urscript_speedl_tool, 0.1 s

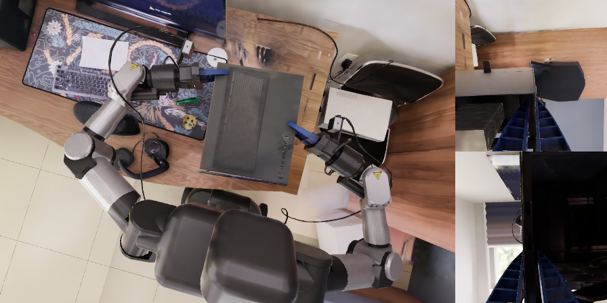R 196 710 120, -82 1 57, 0 100 -1, 19. L -5 704 282, 100 -1 7, -1 -100 -1, 9. Camera 1076, 0 100 6, 100 0 0

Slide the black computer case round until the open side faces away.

speedl(in_tool([0.051, -0.001, -0.001, 0.00, 0.00, 0.00]), a=5) # right
rq_move(255) # right
speedl(in_tool([0.005, 0.000, 0.002, 0.00, 0.00, 0.00]), a=5) # left
rq_move(255) # left
